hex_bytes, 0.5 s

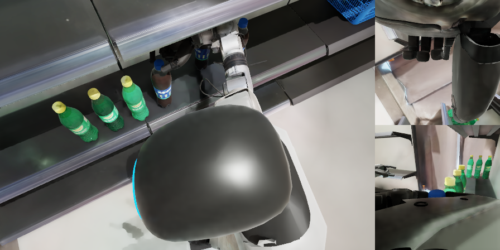R -86 544 423, -65 8 -75, -75 1 66, 28, tips -43 81 193, -45 124 200, -40 77 130, -64 82 125, -80 90 121. L -169 628 -193, -91 15 39, -42 -24 -88, 104, tips 6 43 197, 11 170 209, 21 89 128, 40 92 130, 61 100 128. Camera 785, 0 92 39, 100 0 0

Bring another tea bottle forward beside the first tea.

7D080280780081780479D7E677C82A7ED891830800800800800800800800800800800800800800800800000800800800800800800800800800800800800800800800
